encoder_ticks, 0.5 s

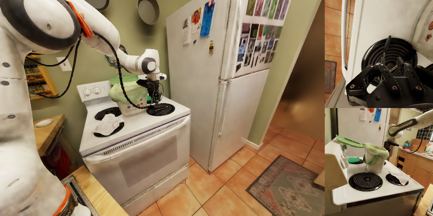R joints -3 16 8 -102 6 123 14, 643 78 105, 4 13 -99, 22 97 13, 36. Camera 83 -403 392, 73 54 -43, 56 -82 -9
2017,2225,2138,884,2113,3446,2209,36

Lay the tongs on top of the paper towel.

2029,2266,2128,939,2100,3431,2302,36
